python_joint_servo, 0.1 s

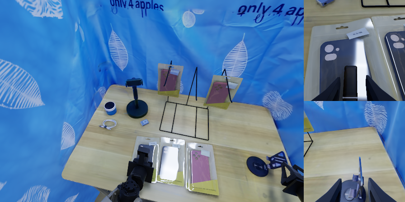R joints 44 -2 -29 134 -27 -24 4, 336 -434 149, 93 -20 -32, -25 -96 -12, 35. L joints -21 28 -28 -124 30 37 -28, 401 88 25, 75 -21 -62, -26 -96 2, 34. Torso joints -345. Base. Camera 159 60 708, 66 0 -75, 1 -100 0
right.servo_j([0.767, -0.038, -0.504, 2.340, -0.463, -0.411, 0.074])
right.gripper.move(0.035)
left.servo_j([-0.360, 0.484, -0.492, -2.161, 0.526, 0.641, -0.489])
left.gripper.move(0.034)
torso.move(-0.345)
base.move(0.000, 0.000, 0.000)

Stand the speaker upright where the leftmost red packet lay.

right.gripper.move(0.036)
left.servo_j([-0.358, 0.486, -0.492, -2.163, 0.525, 0.639, -0.491])
left.gripper.move(0.035)
